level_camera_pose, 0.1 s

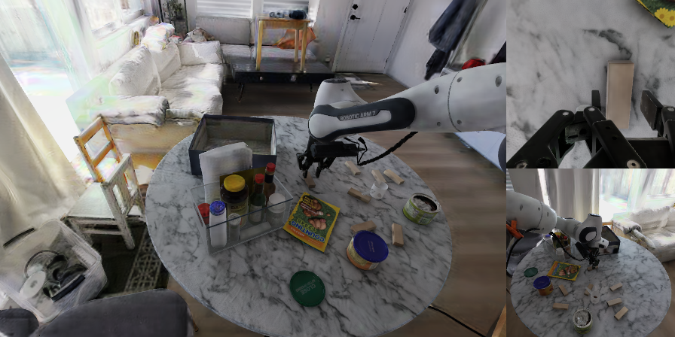R 246 568 684, 1 100 -2, -99 0 -14, 45. Camera 604, 4 63 78, 100 -6 0
R561642421501600498401500486045

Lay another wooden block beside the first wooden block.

R561647422500600500401500485046
